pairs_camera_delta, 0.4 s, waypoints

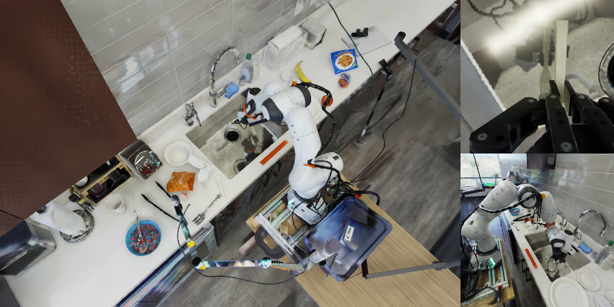R 141 -191 1935, 1 45 89, -96 26 -12, 11. Camera 1713, 0 -46 -89

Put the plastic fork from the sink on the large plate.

position x=+90 y=-59 z=-116 rotation rx=-0.3 ry=-0.4 rz=+0.5 grip=-11
